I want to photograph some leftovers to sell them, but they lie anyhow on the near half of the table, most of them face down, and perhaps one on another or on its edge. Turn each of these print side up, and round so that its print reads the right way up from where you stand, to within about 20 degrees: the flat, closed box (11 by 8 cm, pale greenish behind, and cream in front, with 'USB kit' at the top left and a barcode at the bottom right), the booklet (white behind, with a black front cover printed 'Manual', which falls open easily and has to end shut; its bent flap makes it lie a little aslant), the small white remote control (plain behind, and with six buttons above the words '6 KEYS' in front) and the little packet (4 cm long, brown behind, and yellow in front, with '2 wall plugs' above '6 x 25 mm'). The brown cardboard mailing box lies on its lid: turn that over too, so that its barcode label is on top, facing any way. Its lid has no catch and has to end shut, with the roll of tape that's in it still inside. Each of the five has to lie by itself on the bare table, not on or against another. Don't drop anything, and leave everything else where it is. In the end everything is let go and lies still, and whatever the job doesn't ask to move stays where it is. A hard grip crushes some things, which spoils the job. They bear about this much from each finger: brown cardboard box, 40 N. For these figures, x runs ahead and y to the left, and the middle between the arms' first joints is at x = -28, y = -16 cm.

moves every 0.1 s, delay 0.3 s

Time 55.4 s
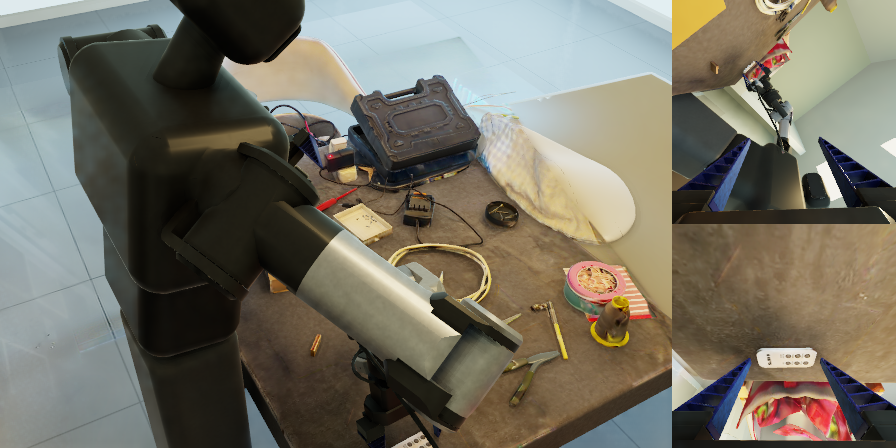C539 R529753420511598482586500552101e533653381 L484700523555503416566437541102e402677545

R502464503
R502458503
R503474503
R502492503
hold
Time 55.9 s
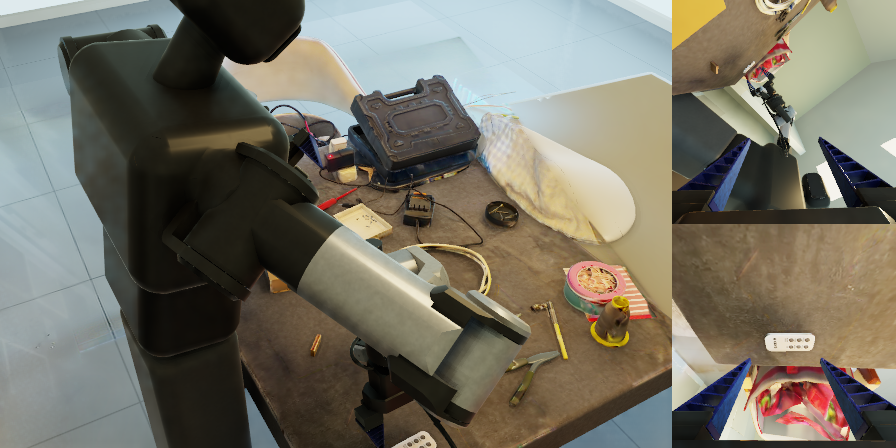C539 R528742419510598481586501551101e534648379 L484700523555503416566437541102e402677545

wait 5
L500501497500501501500e502501500
L501504490500504503500e504502500
L502509479500508506500e509503500
L503513469501512509500e513504500
L501517462503514513500e516505500
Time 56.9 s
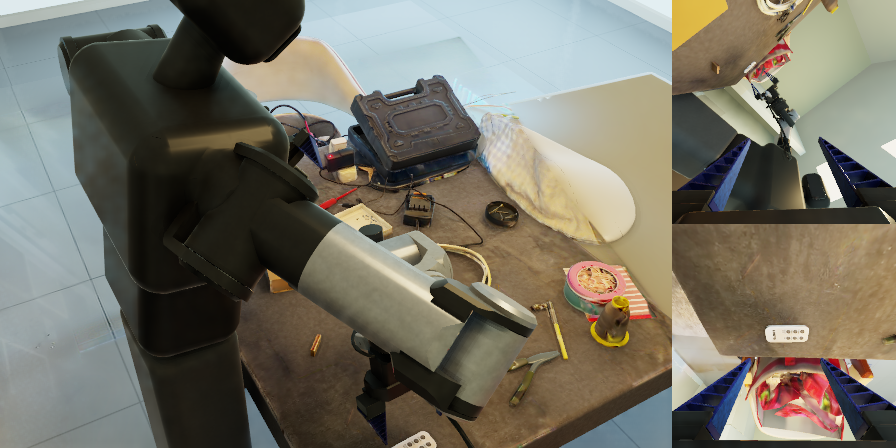C539 R528738419511598482586500552101e535645378 L484701522554504416568439541102e402677545

L500519458505516515500e518505500
L498522455508518515500e522505500
L496525454511519516500e525505499
L494527456514518517500e527504499
L494527460517517516500e529503499
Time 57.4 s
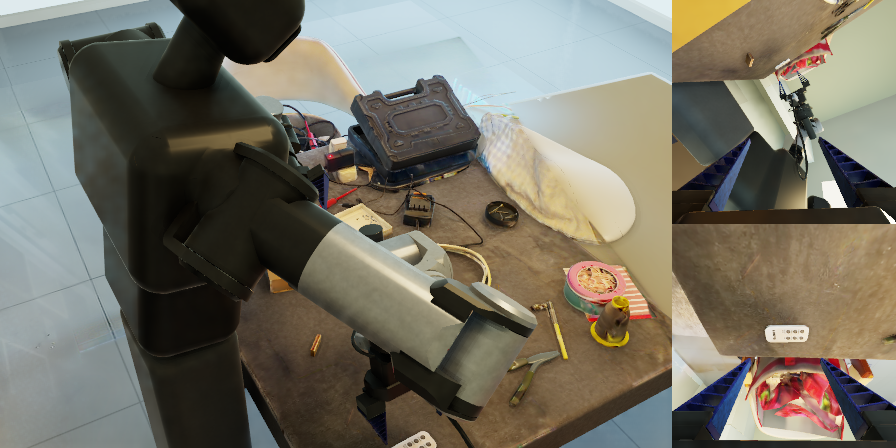C539 R529738419511598482586500552101e535645378 L483711505530519407588456519102e409679545

L493528465520517514500e530502498
L495528471522515511500e531501497
L497526478524512508500e530500496
L501524484525510505500e529499496
L505521488525508502500e530498496
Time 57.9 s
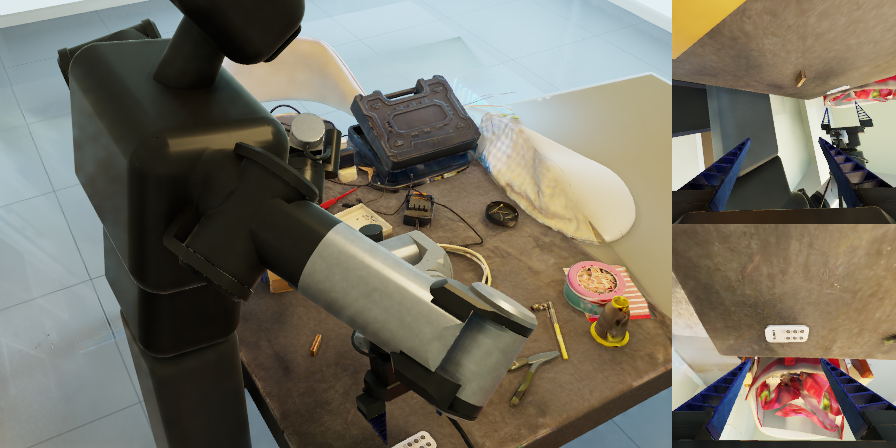C539 R529738419511598482586500552101e535645378 L478727485491552415597487481102e423680544

L510518491525506499500e528496496
L513514494523504496500e526496495
L516510495521502493500e523495495
L517507496518501492500e521495496
L518503496515501491500e519495496
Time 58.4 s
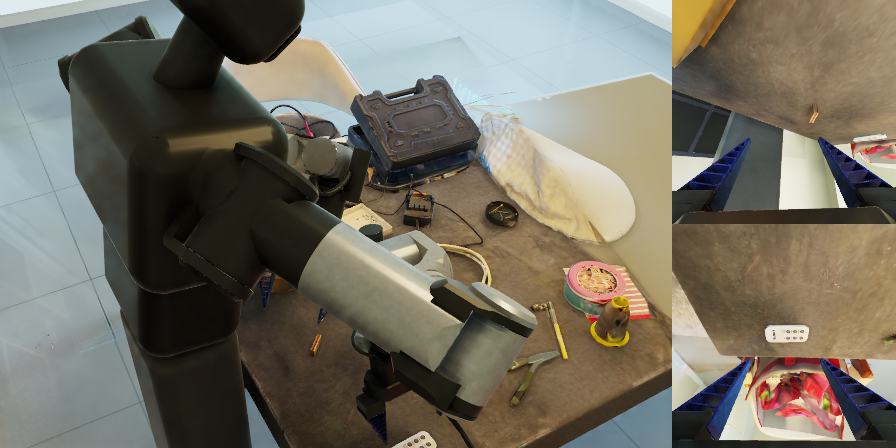C539 R529738419511598482586500552101e535645378 L479740480477583449594507468102e437680542

L517500496512501491500e516495496
L515498495509501492500e513496497
L512498496506500494500e510497497
L507498497503500496500e505498499
L504498497e502499500
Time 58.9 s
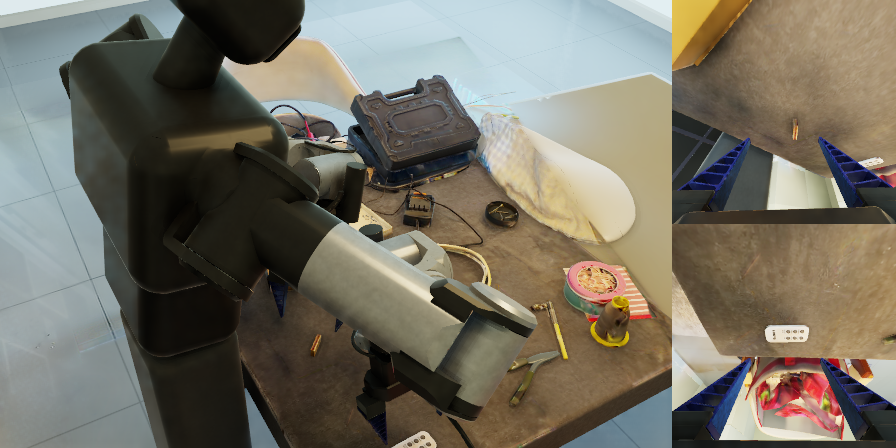C539 R529738419511598482586500552101e535645378 L487744479489597476595503469102e446678540

L503498498
L503498498
L502498498
L502498498
L502499499
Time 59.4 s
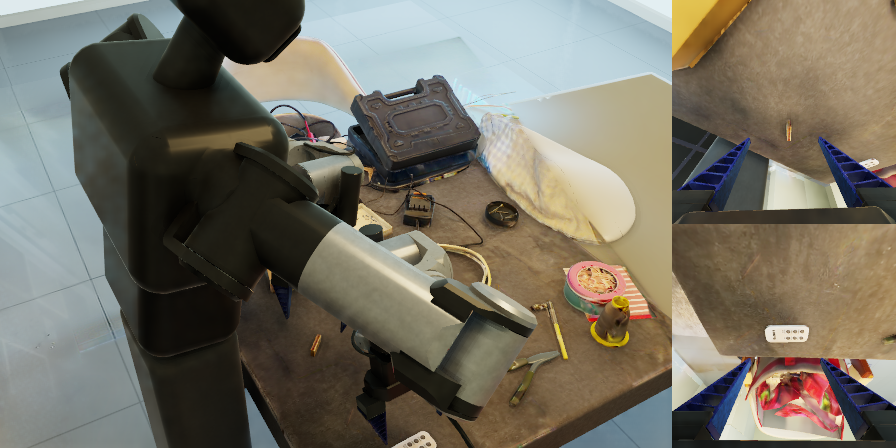C539 R529738419511598482586500552101e535645378 L489743478493598481595501469102e449677539

hold
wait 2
L501504498501500501460
L502508496501500503460
L501511496501500504460
L501511497501499504463
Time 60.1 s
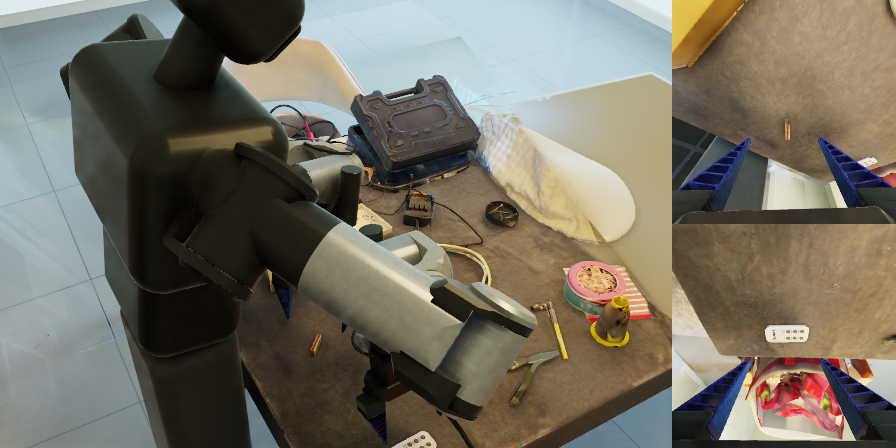C539 R529738419511598482586500552101e535645378 L490743478494598481595500469096e449677539

L500512498501500503476e509495499
L500513500500500501491e506495502
L500512503
L499511503
L498508501
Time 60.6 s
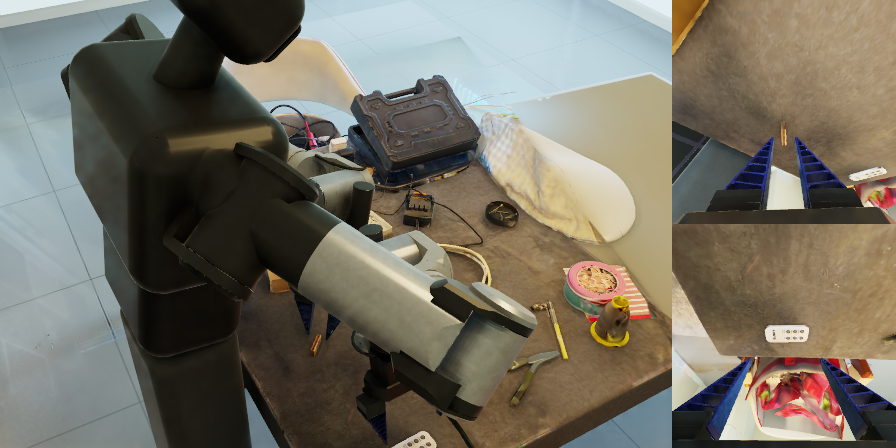C539 R529738419511598482586500552101e535645378 L491748475489598481595505469033e453677535

Re503495503 L498505500
Re503495503 L498503500500500501467
L498502500500500501467
L498501500500500500482
L498501500500500500494
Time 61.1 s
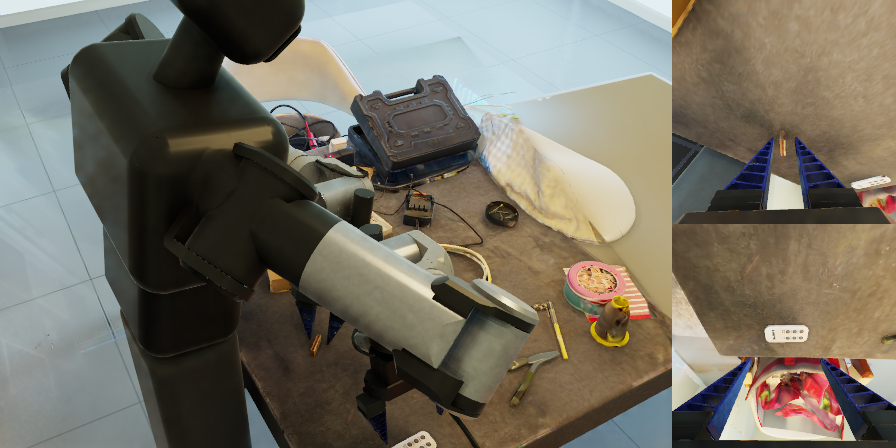C539 R529738420511598482586500552101e536644379 L491752476489598482595505470025e453677535

L498501500500500500494
L499501501500500500494
R501495500500500500460 L499493501
R501490500500500500460 L499485501
R500487503502507502460 L503481499496502494494
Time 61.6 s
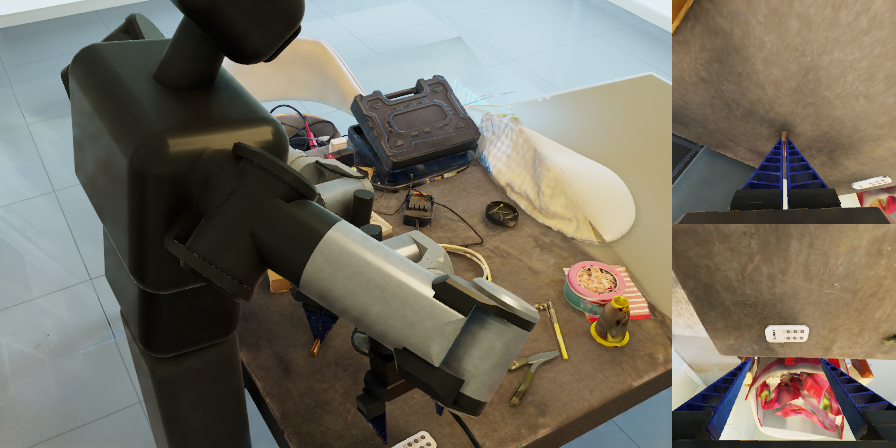C539 R529738419511598482586500552101e536643379 L491752476489598482595505470006e452677536

R499486506504515505476 L506483499491504487494
R501484511505517505489 L506483497490505485494
R501483514505517505500 L508481495490505485494
R499481518504517505500 L512479494490505484494
R499480521503517505500 L513478496491504484494
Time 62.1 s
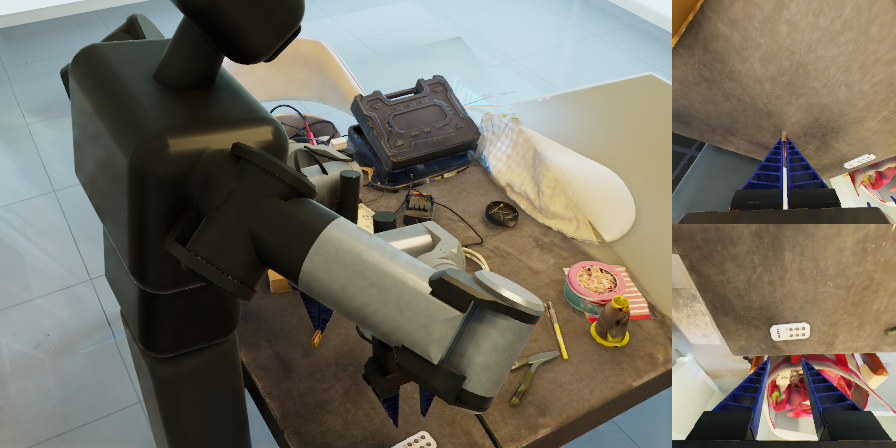C539 R527732420503599484592504540046e537639377 L492746476499597474594492466006e447676541

R498479525502517506500 L515476494491504484494
R497478527502517506500 L517475494491504484494
R497478529502516506500 L518475494491504484494
R496477530501516506500 L519474493492503483494
R495477532501517507500 L519474493492503483494
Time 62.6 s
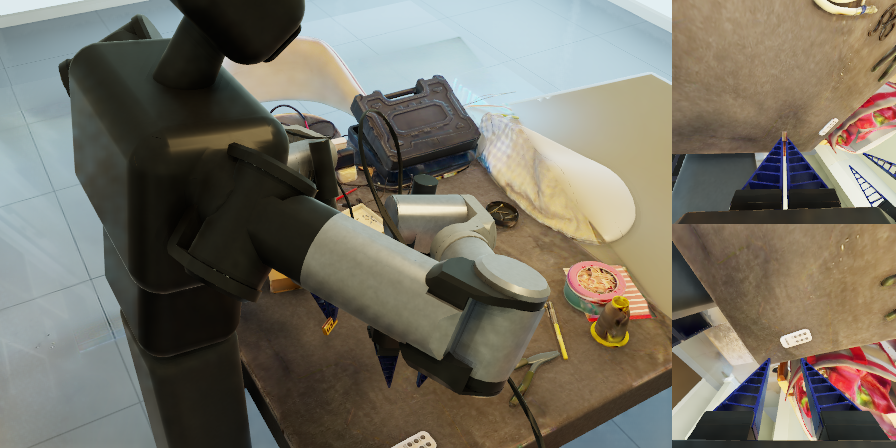C539 R525722430487599491599514509045e538635379 L499734473523587457584460463006e436674549

R495477533500516507500 L519474493492503483494
R495478532499516507500 L520475495493502484494
R495478532499516508500 L519475494493503484494e493497504
R495480529499516508500 L519477494493502483494
R495482528498516508500e505493517 L517481496493501483494
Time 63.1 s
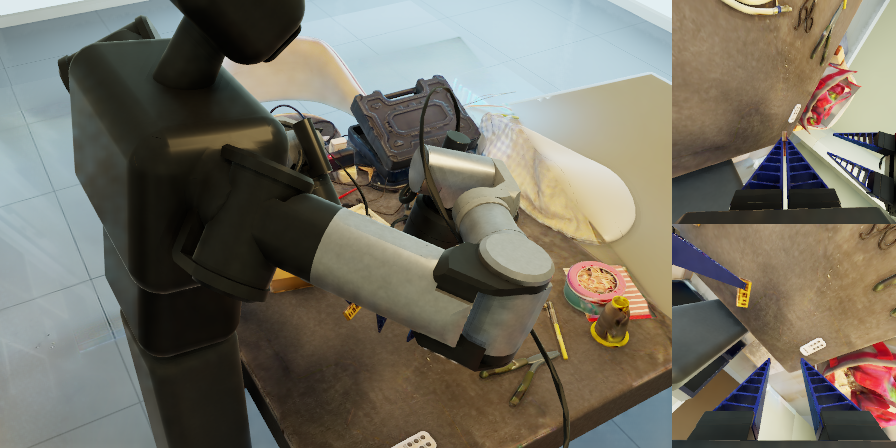C539 R521710446472596497594527479045e542635388 L509721469544569443564431467006e428673552

R496485523497516508500e504493514 L513486496493502484494
R498488518497516508500 L511489498494501484494
R499494510498509505500 L506496500497500491494
R501499504
hold
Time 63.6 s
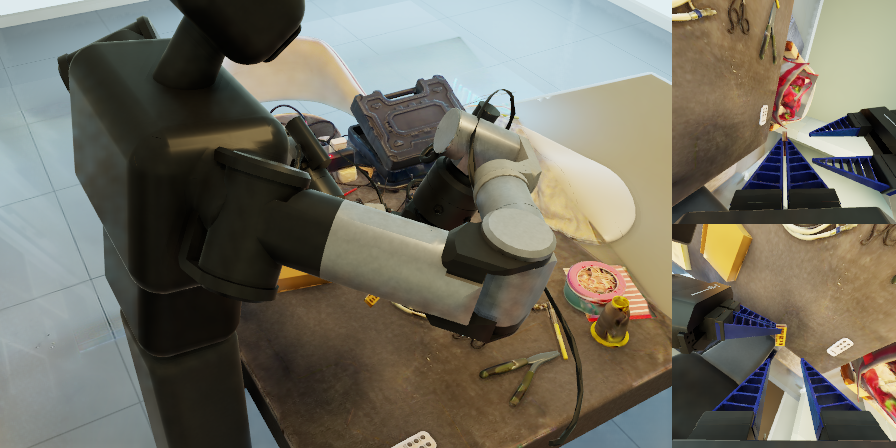C539 R518701459458591504578539451045e544634396 L518710466559543432537410475006e424673553

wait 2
R497509501
R495516501
R494515499
R494512500
R494511500
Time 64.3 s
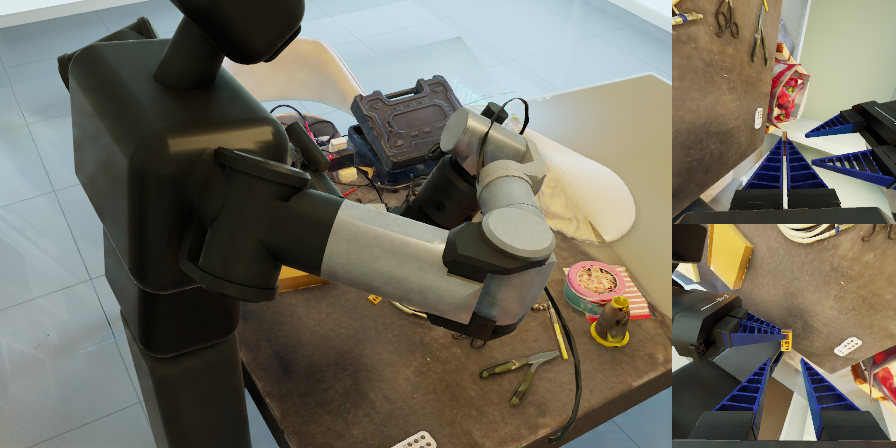C539 R518702461456590506575540447045e544635397 L518710466561539432533409477006e423672554

R494509500
R495507500
R496506500
R496506500
R496507500
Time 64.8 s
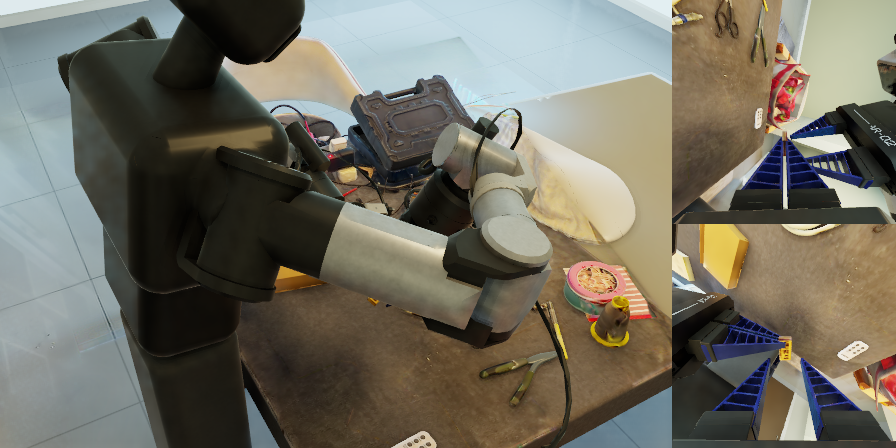C539 R515707461456590506575540447045e544638397 L518710466561539432533408477006e424672554

R496507500
R497504500500500500460
R498501500500500500460
R499501499500499501470
R499501500500500501485
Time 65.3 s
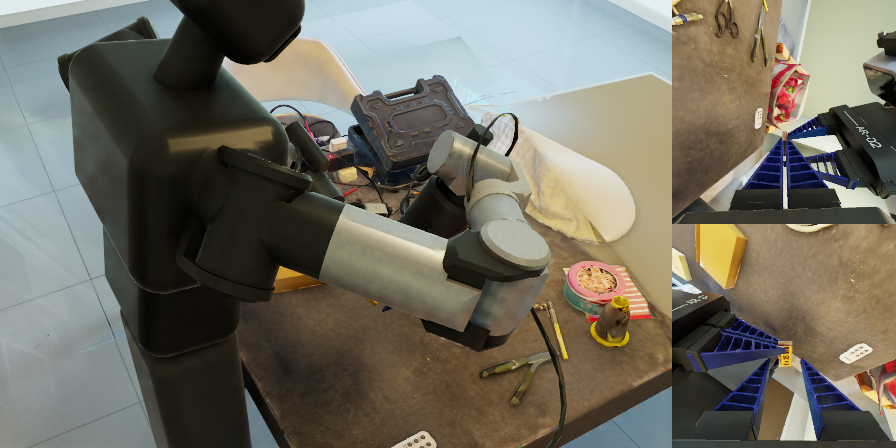C539 R514710461456590506575540447038e543639398 L518710466561539432533408477006e424672554

R499501500500500500485
R499500500500500500485
hold
hold
hold
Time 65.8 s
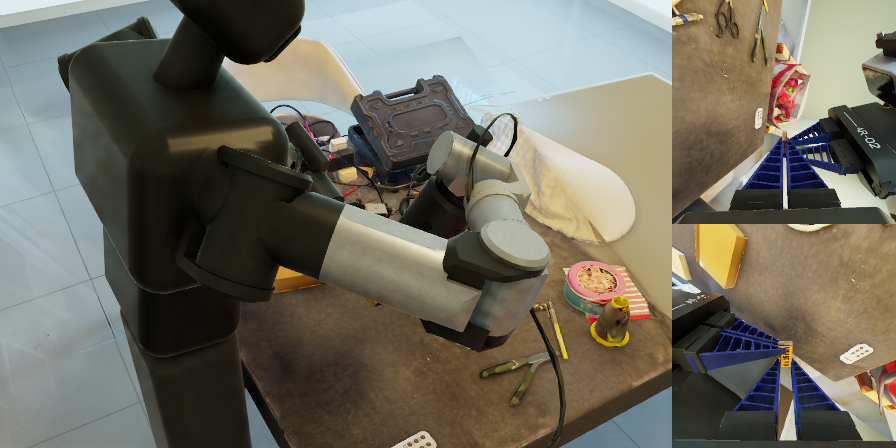C539 R514710461456590506575540447016e543639398 L518710466561540432533409477006e424672554

hold
L500499500500500500527
L500499500500500500527
L500500500500500500519
hold
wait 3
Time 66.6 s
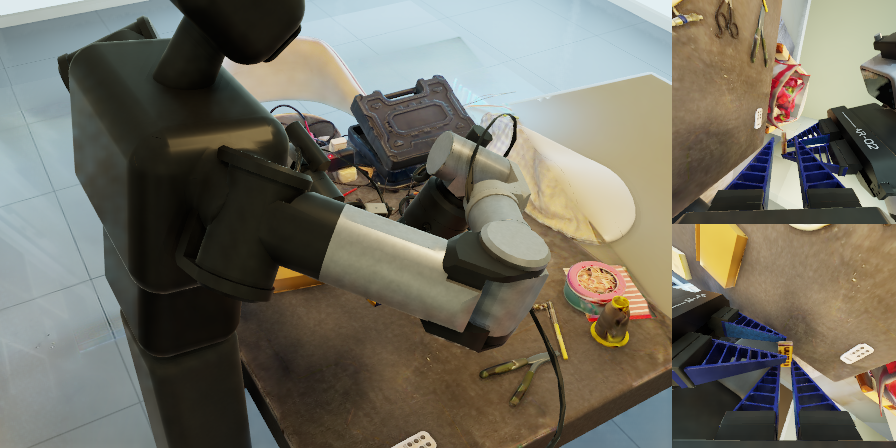C539 R514710461455589506575540447016e543639398 L519709466561539432533408477031e423672554

L490494510
L483489518
L484490516
L481484519499500500540
L475476526499500500540
L485484517500500500540
L496495503500500500537
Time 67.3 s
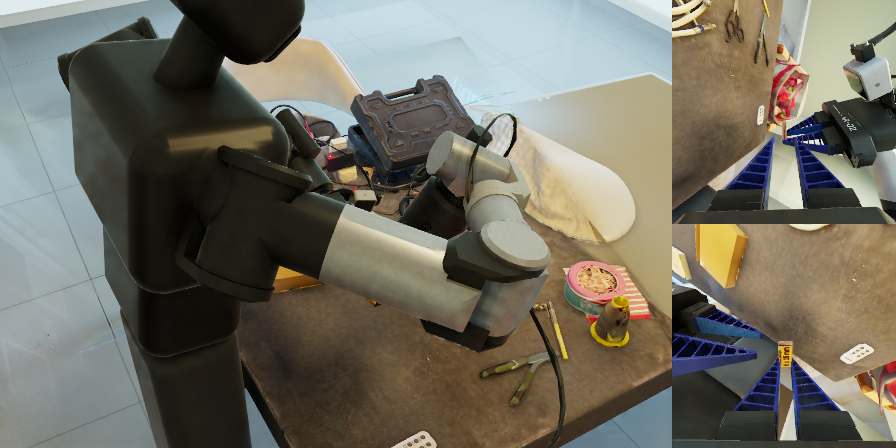C539 R514710461455589506575540447016e543639398 L512706472561540431533409477039e418666559

L500499499500500500525
L500499499500500500510
hold
hold
hold
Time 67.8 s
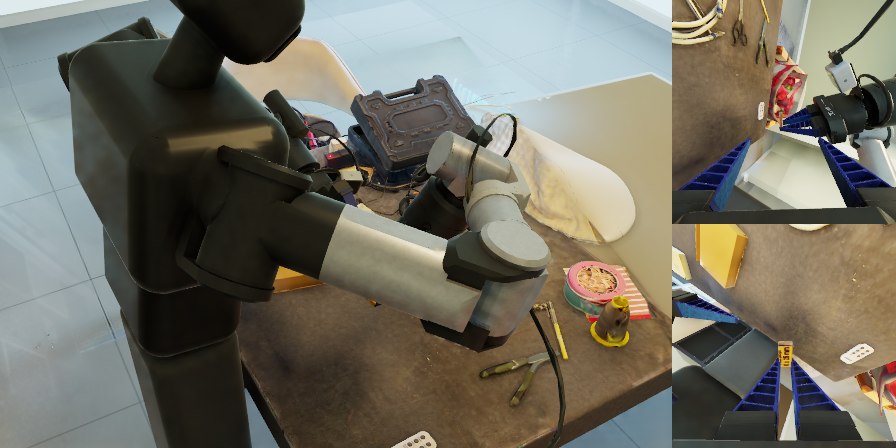C539 R514710461455589506575540447016e543640398 L508701478561540432533409477102e413657564

R501501501500501500490e500501500
R503503503499504499490e499505500
R506506507498509498490e497510500
R509509510498514498490e496514499
R512511512497518498490e494517498
R515513514497522497490e493521499
R518515514497525498490e491524498
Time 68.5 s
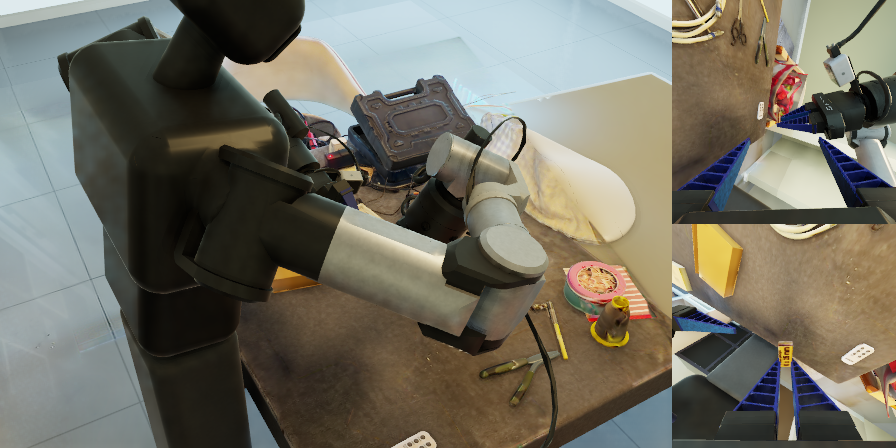C539 R516712463458591508571538440016e543642398 L508700478561540431533409477102e413657564

R520516513496529499490e489526497
R523518511495533499490e486527497
R524519507494535500490e484528496
R526521501494537502490e482528494
R527523497494539503490e480527493
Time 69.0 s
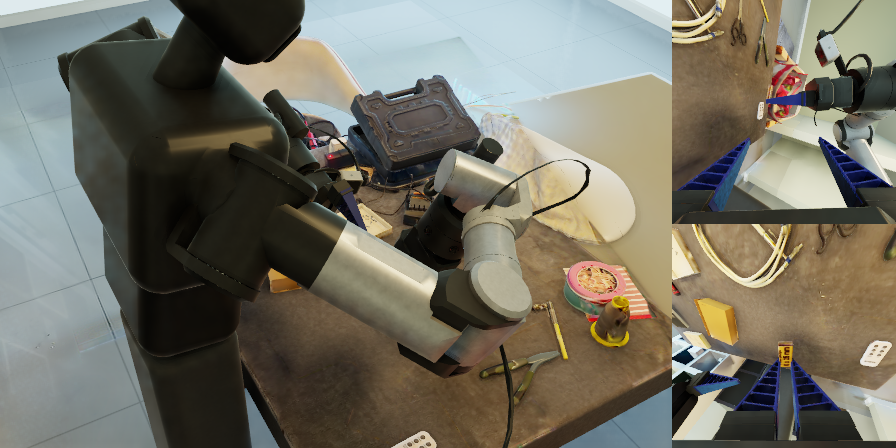C539 R525720471470593519537530412016e538654397 L508700478561540431533409477102e413657564

R526525490493539504490e479525493
R524526484492539504490e479524493
R522527479492538504490e478521492
R518526476492535505490e479519492
R515525473492532505490e480516493
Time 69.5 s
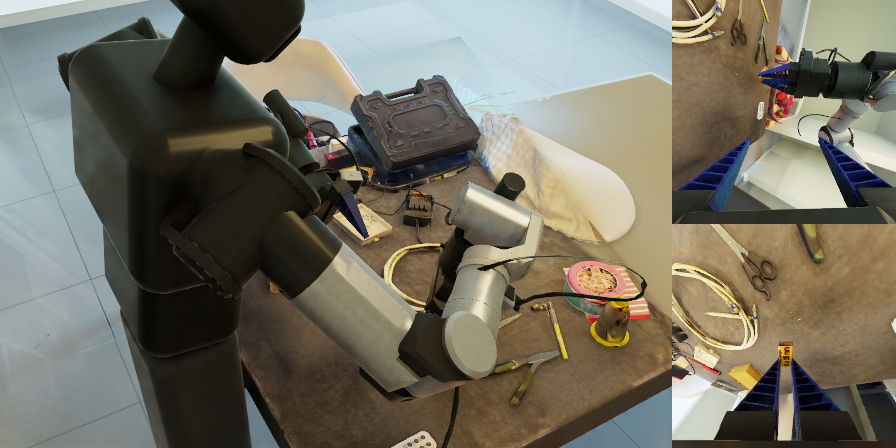C539 R540731470483595524470518406016e528667394 L508700478561540431533409477102e413657564

R512522473493528505490e482514493
R507519475494523504490e484511494
R504514481496517503490e488508495
R501509488498510502490e493504497
R501504494499504501490e497501499
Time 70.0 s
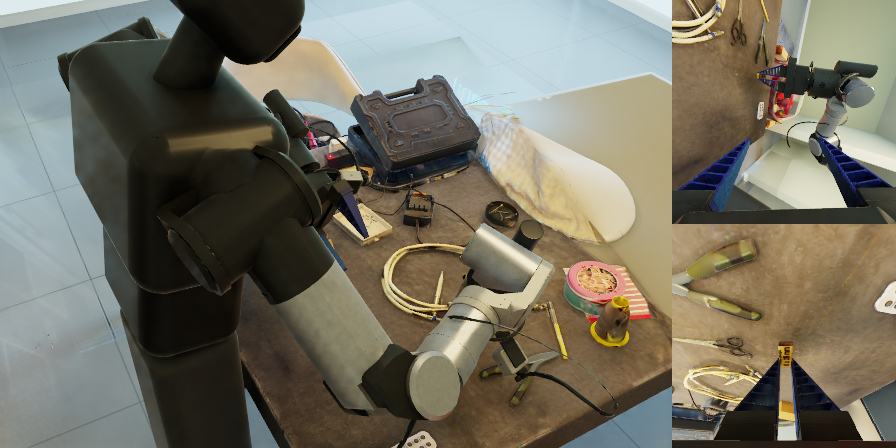C539 R548743458489597520422504438016e519676391 L508700478561540431533409477102e413657564

R500501498
hold
hold
hold
hold
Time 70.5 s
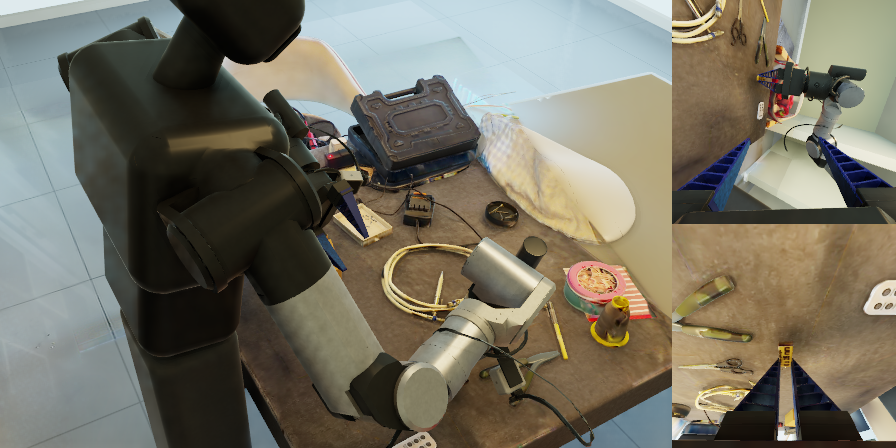C539 R549746454489598518415501448016e516678390 L508700478561540431533409477102e413657564

R500505499
R500508499
R499510499
R498510499
R498510499
R499510500e502498499
R499508500e503498499
R500505499
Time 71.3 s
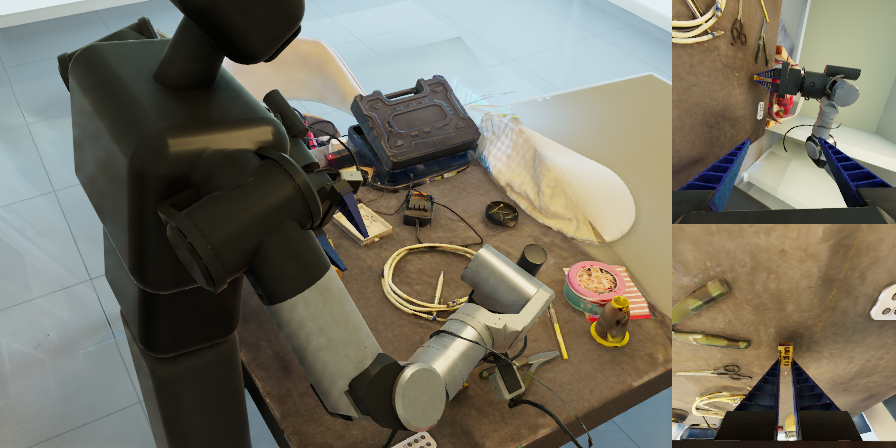C539 R549750454489598518414501448016e515678391 L508700478561540431533409477102e413657564

R501502500499500500520
R501500500499500500520
R500499500500500500516
hold
hold
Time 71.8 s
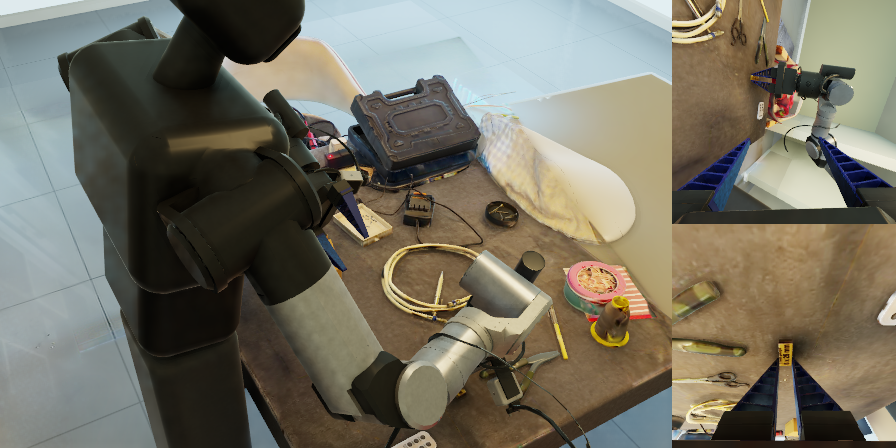C539 R549753454489598518414500448026e516678391 L508700478561540431533409477102e413657564

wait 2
R500488500
R500476500
R502465500500500499540
R502458501501500499540
R503473502501499499540e511488493
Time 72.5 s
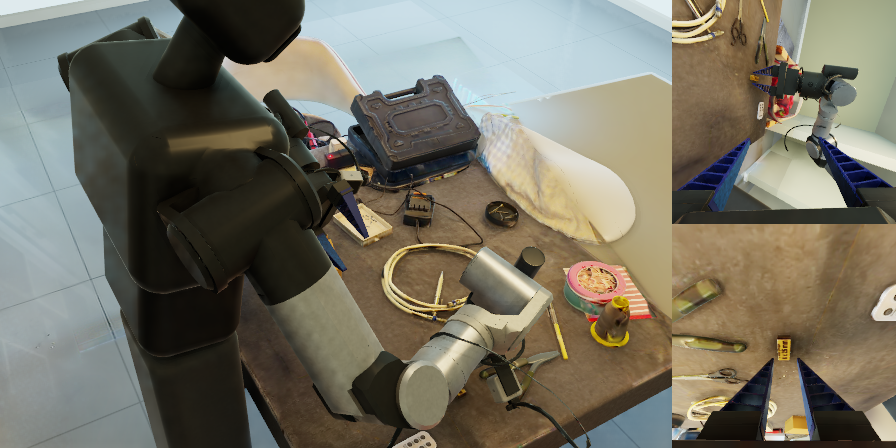C539 R548750454488598518414499449035e516677390 L508700478561540431533409477102e413657564

R503491502500499499535e508492496
R500500500499500500523
R500500500500500500509
hold
hold
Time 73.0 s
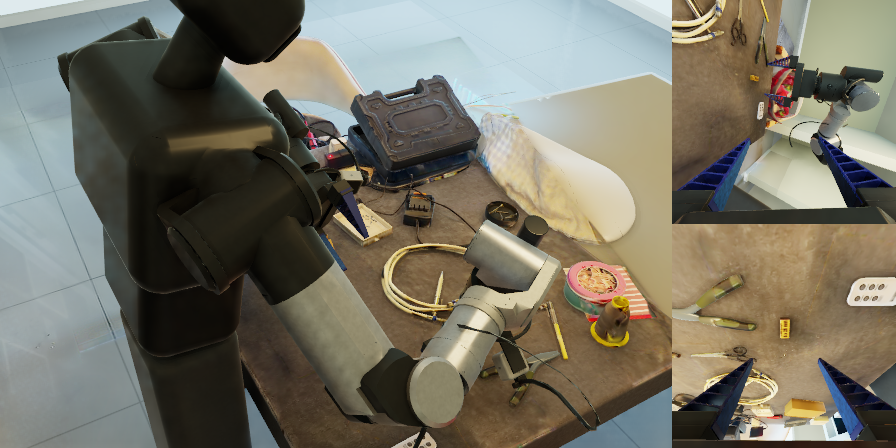C539 R549738454489598518414500448099e520674387 L508700478561540431533409477102e413657564

hold
L499504504502500500500e498500500
L498514516507500499500e493498500
L495526533513500499500e487494501
L491538550519500500500e483491502
L485544560523502501500e480489501
L477546569525504502500e478486501
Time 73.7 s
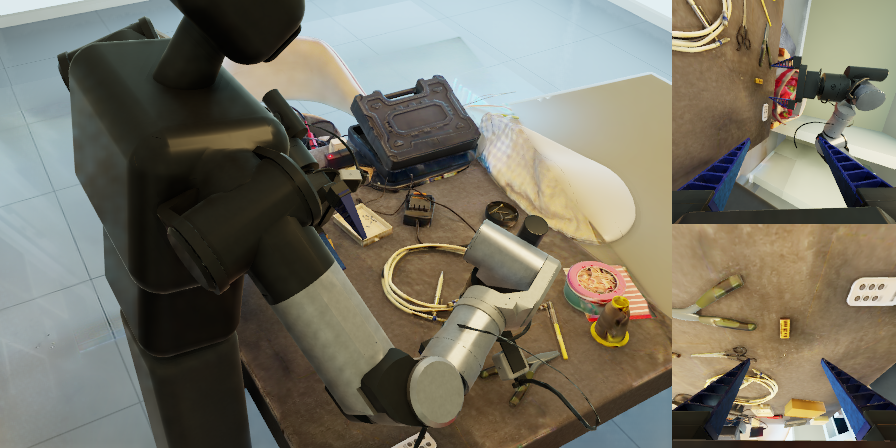C539 R549738454489598518414500448103e520674387 L507704482561543434531410470102e411657564

L469545574525505503500e477484501
L463541574525507506500e479483500
L458535570523508507500e482483500
L459527565520508507500e484483500
L461521554516507507500e487485500
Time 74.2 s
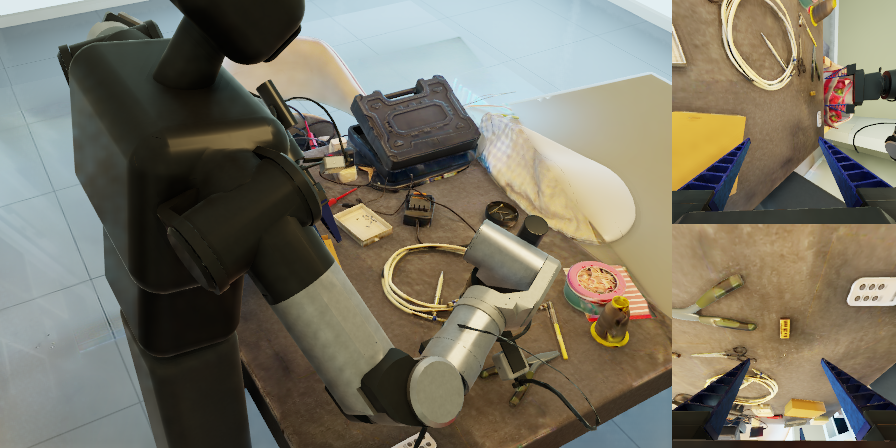C539 R549738454489598518414500448103e520674387 L496726514555569453528432432102e401650565

L470513541512506506500e491489500
L480508524506504504500e495493500
L492503511502501501500e498497500
L498501504
L500500502
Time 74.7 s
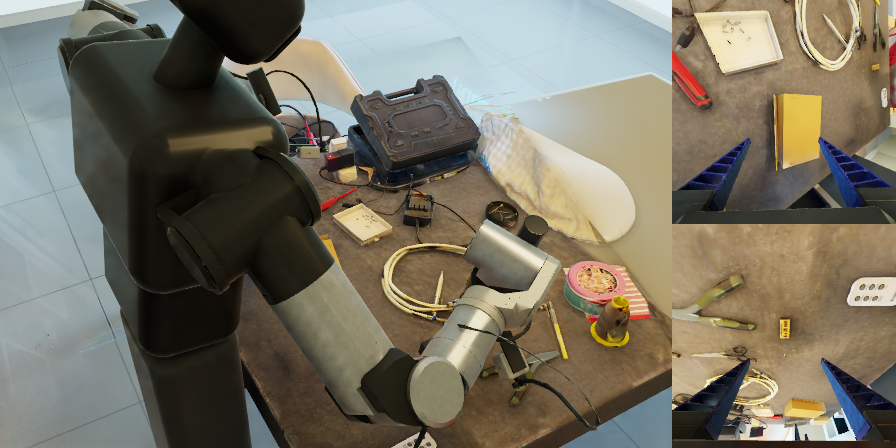C539 R549738454489598518414500448103e520674387 L478737541542586469522458412102e394643565

L500500502
L500500502
L501500502
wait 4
L500501501501500500460
L500504500501500500460
L500505499500500500460
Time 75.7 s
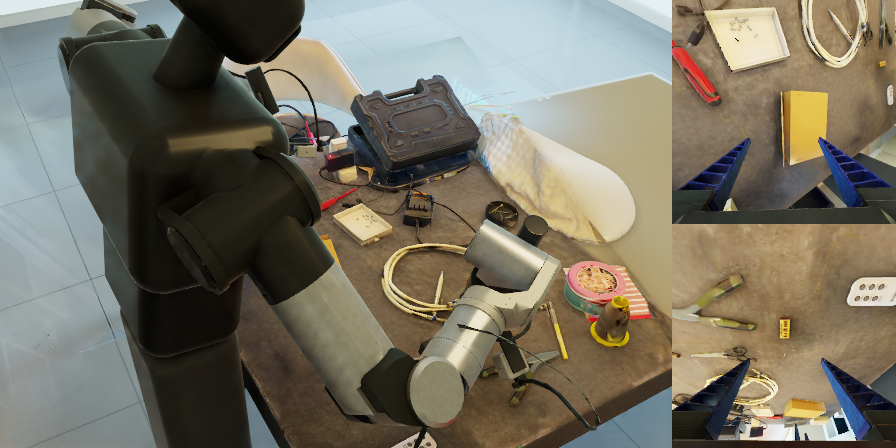C539 R549738454489598518414500448103e520674387 L477738543541586470523459412102e393643565

L500505499499500500460
L500503500500500500460
L500503500500500500472
L500504499500500500488
L500506499
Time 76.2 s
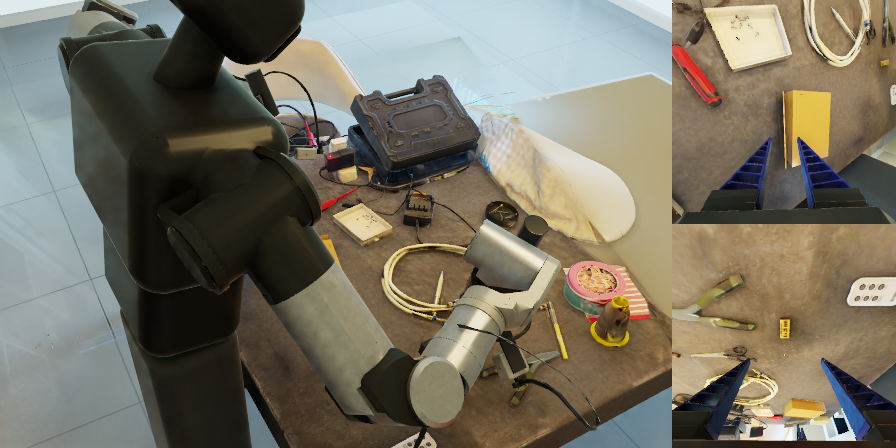C539 R549738454489598518414500448103e520674387 L476740543541586471523459411032e394644564

L500505499
L501505499
L501505498
L501505498
L501504498
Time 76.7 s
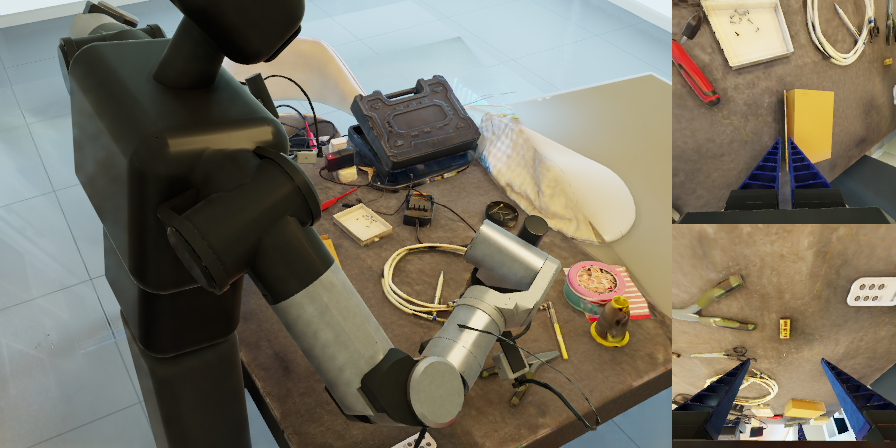C539 R549738454489598518414500448103e520674387 L476742543541586471523459411012e394645564

L501505498
L500505498
L500505498
L501505498
L501504498
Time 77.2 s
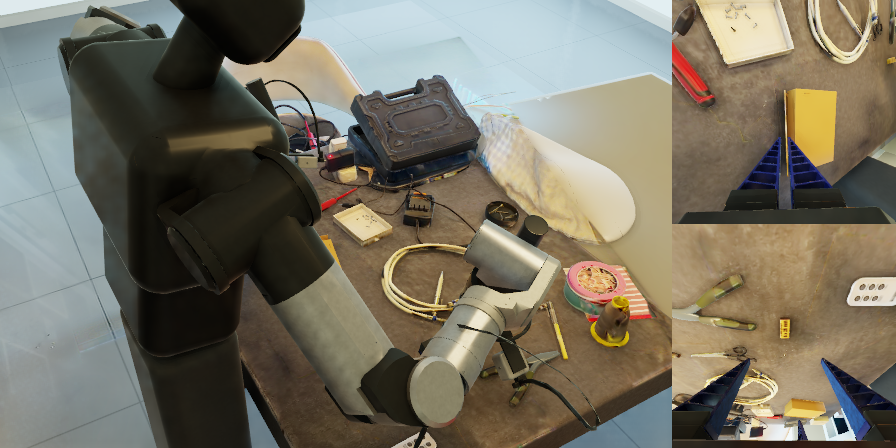C539 R549738454489598518414500448103e520674387 L477744542541586471522459411012e394648563

L501503499
L500504499
L500504499
L500504499
L500504499
